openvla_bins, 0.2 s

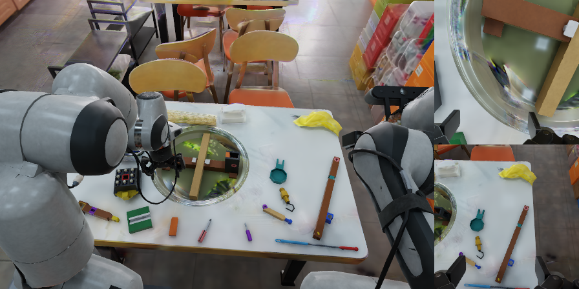R 370 5 707, 4 19 98, 100 4 -5, 89. L -189 123 1049, 2 75 66, 100 -8 6, 89. Camera 952, 0 -63 -78

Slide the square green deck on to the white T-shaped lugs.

128 128 128 128 128 128 254 116 138 115 125 124 123 254
